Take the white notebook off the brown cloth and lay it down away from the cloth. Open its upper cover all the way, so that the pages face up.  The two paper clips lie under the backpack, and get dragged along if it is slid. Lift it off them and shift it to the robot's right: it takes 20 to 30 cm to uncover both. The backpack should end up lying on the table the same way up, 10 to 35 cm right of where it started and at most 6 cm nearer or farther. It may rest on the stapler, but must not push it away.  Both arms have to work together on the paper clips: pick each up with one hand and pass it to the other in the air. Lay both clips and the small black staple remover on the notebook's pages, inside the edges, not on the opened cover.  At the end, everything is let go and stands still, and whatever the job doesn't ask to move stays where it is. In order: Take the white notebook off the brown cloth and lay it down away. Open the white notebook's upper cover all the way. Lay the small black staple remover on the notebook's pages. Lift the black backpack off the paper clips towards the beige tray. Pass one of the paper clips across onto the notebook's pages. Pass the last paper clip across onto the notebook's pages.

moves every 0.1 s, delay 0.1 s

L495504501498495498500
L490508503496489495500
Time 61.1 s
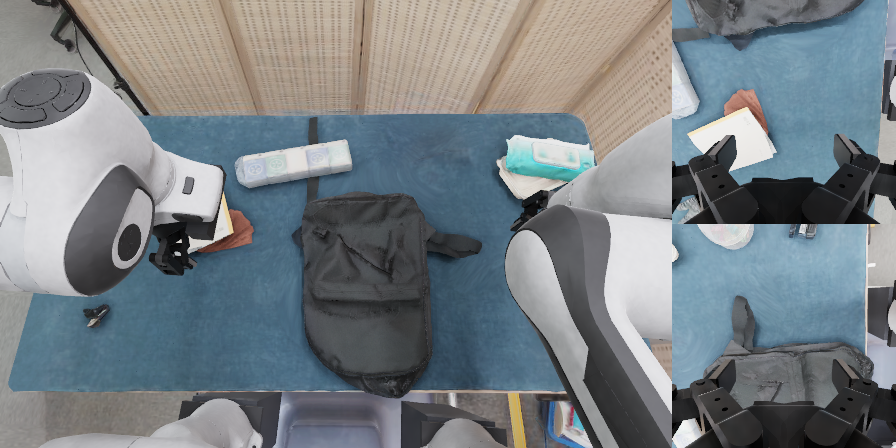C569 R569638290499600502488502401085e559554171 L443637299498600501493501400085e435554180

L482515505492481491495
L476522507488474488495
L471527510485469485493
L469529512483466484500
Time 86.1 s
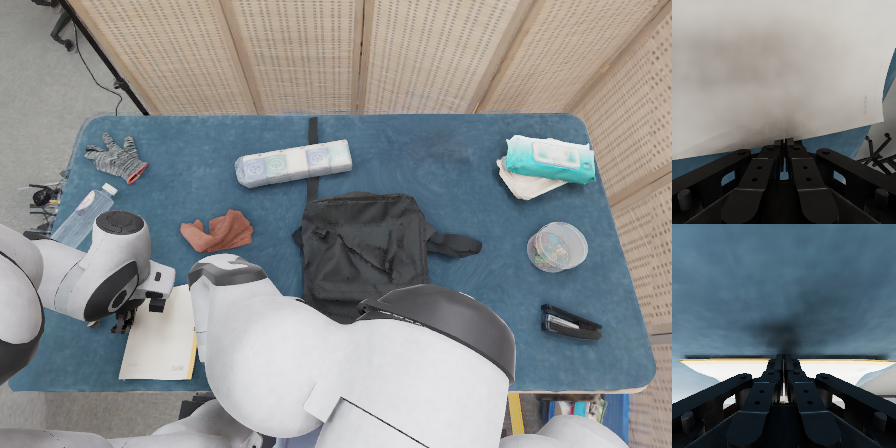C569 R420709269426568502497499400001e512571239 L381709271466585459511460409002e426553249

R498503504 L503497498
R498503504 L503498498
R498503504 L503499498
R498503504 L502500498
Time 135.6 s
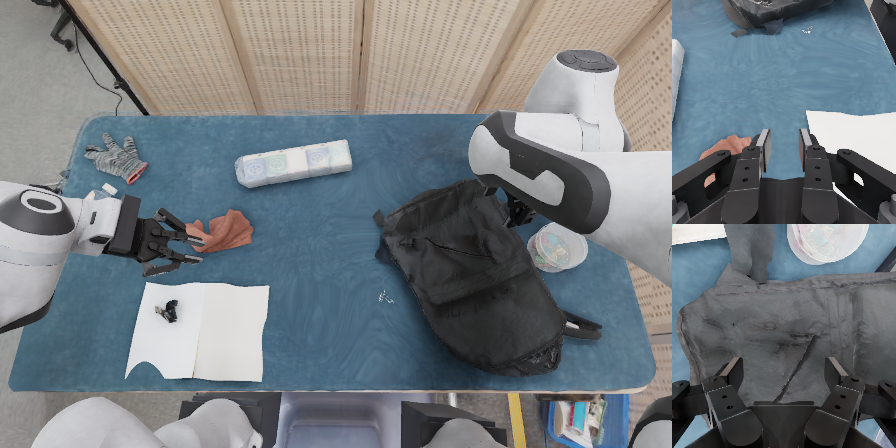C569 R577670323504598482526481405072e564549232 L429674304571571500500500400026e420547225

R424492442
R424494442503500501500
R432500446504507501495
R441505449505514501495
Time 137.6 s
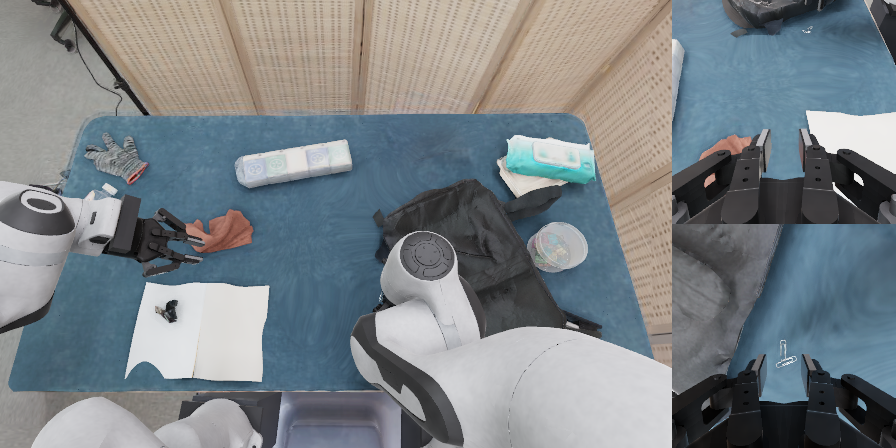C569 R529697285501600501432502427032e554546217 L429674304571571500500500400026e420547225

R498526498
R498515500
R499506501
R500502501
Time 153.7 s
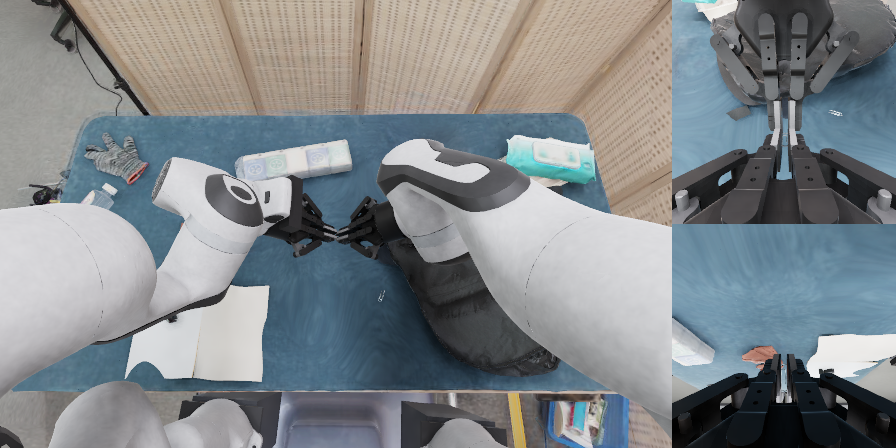C569 R500677313430571500499500400006e555549231 L496674313571571500500500400006e436547232

L500499500499500500494
hold
hold
hold
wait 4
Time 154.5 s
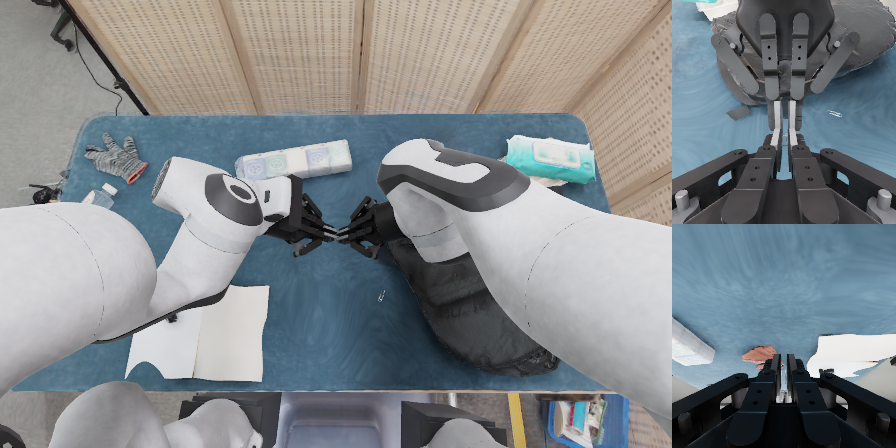C569 R500677313430571500499500400006e555549231 L496674313571571500500500400006e436547232

hold
hold
hold
R500500499500500500520
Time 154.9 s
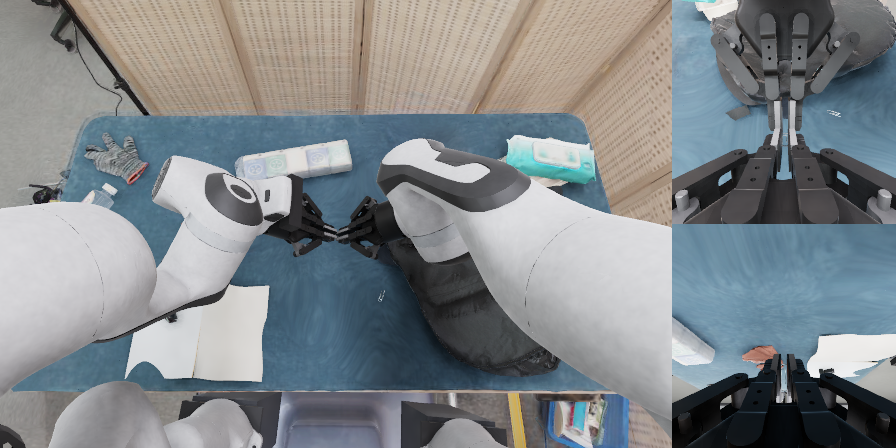C569 R500677313430571500499500400006e555549231 L496674313570571500500500400006e436547232

R500500499500500500520
R500500499500500500520
R500500499500500500508
L499501498
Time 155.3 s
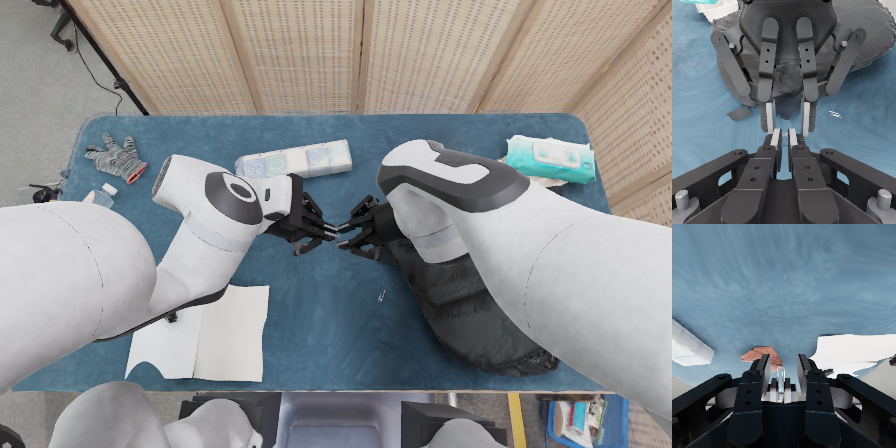C569 R500677313430571500499499400026e555549231 L496674314571571500500500400006e436547232

L499501498
R500498501 L499501498
R500498501 L499501498
L499501498
L499501498
L499501498
R507494500 L493496498
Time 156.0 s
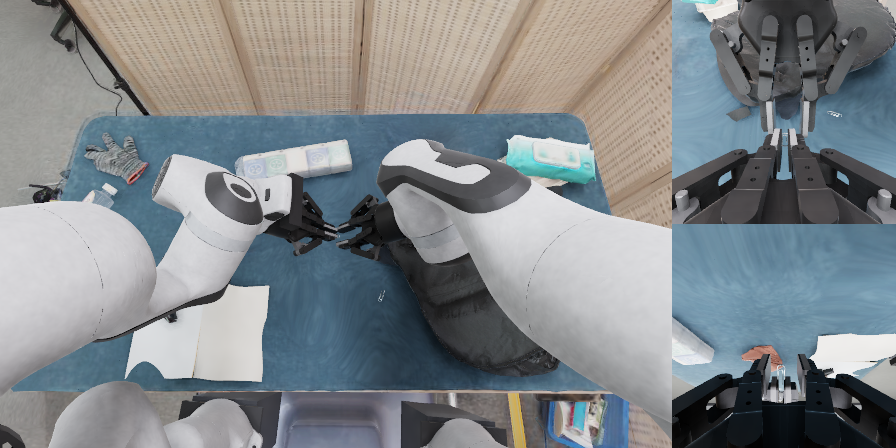C569 R500677313430571500499500400025e556549230 L496674314571571500500500400006e436547232

R513488500 L486490498
R521485496502496498500 L470490491
R526483492503492497500 L458491483
R526488486506484493500 L443495471502499496494
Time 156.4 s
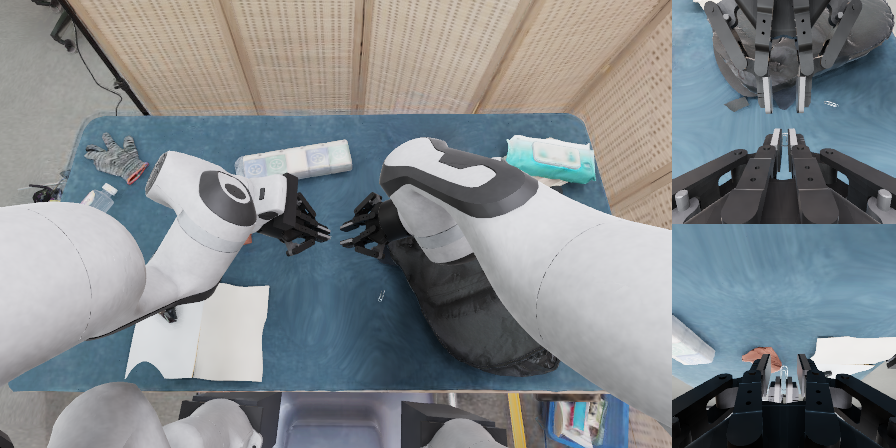C569 R502675313431572500501501400025e556548229 L492674313568573498499499400006e435547232

R523495481509477488500 L434499462502499495494
R520502477511471485500 L431501456502499494494
R517506475512468484500 L432501455503500494494
R515510474513466484500 L433501456504500494494
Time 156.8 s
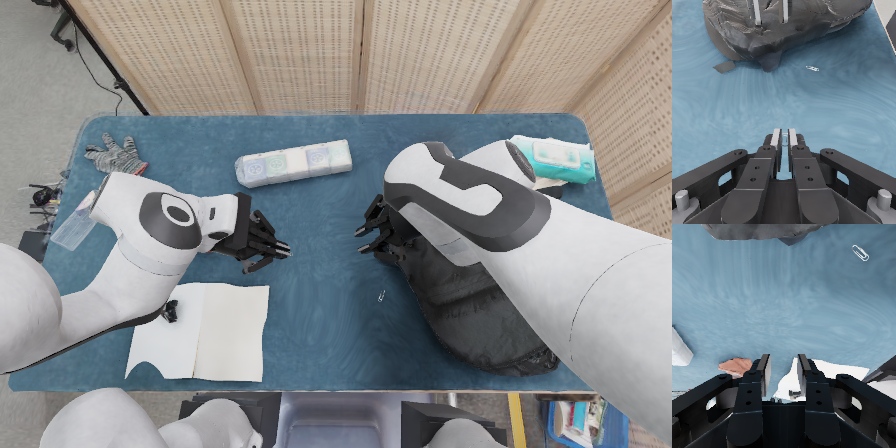C569 R511673308443582492525507403025e558547223 L469677303567574497500497400006e422547222

R515512475514465483500 L434502458504501494494
R515513476515464483500 L434503460504501494494e487506460
R515512476516464482500 L434505461505501495494
R515512477516464483505 L432507463504501496494
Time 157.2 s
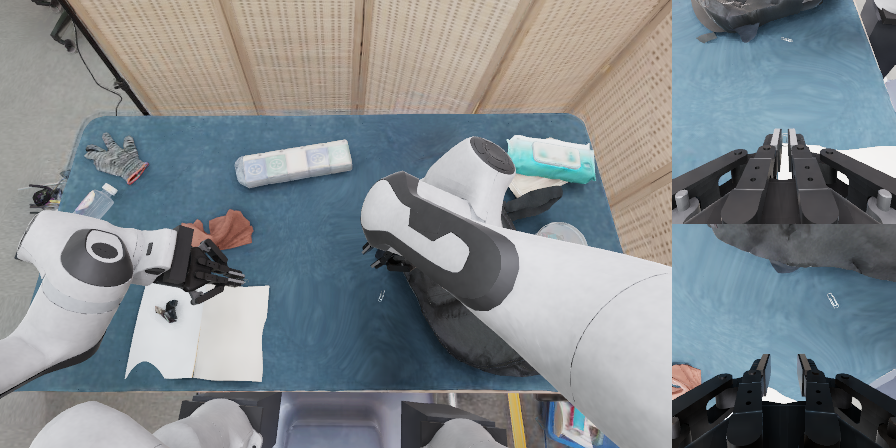C569 R516677301464592486558510419025e558546218 L446680290569573497500496400006e415548210

R515512478515464483505 L432509463504501497494
R514513480515464483505 L430510464504501498494
R514514482514464483500 L427512465503502499494
R513521482512470486500 L426515466e510494550
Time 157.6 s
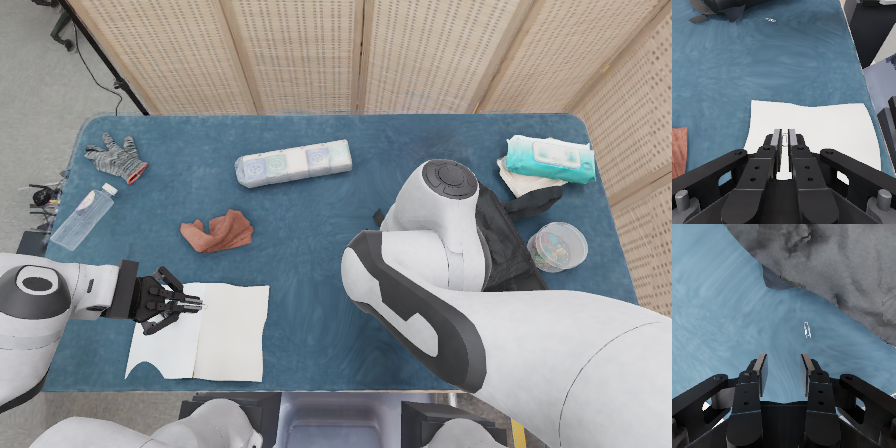C569 R520680295488599492584506446030e557545213 L426683278571571500501499400006e415549206

R513527481509477490500 L426519467500503500494
R511540485505485494500 L436527471499504502494
R509550490502491497500 L445534478498504503494e541515656
R505553496500496499500 L462545487497505505494e536529656
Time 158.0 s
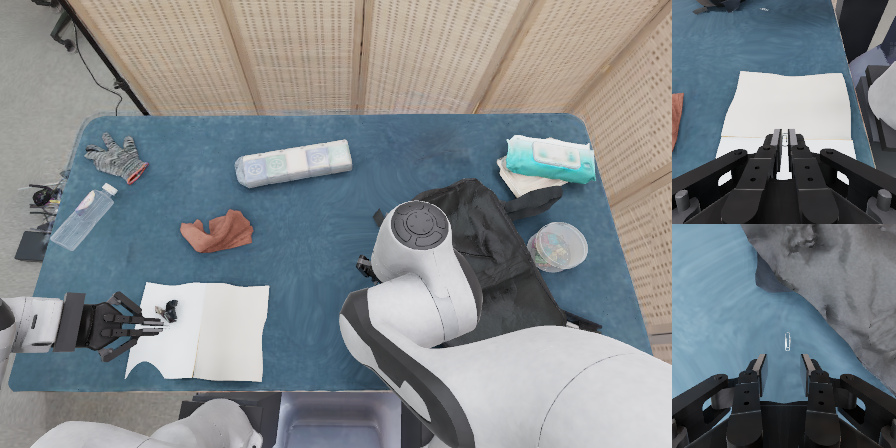C569 R524687290500600501594500466031e556545212 L408686268573568505504503400006e417549219

R501556501 L475553492496507505494
R498551503497500501500 L486551495496506503494
R496546504496500501500 L491544498498504501494
R496533504496500502500 L491531502
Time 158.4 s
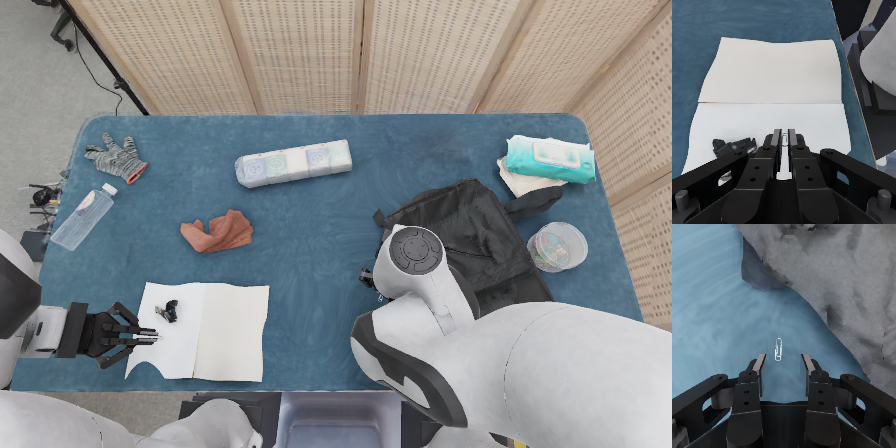C569 R526699288501600503595500469031e554547222 L402699264571570499500498400006e424555253

R496522506497501501500 L491521507503501501494
R497514508 L491511511505500501514
R498510508 L492506513506500501511
R499509507 L493503513506500501511
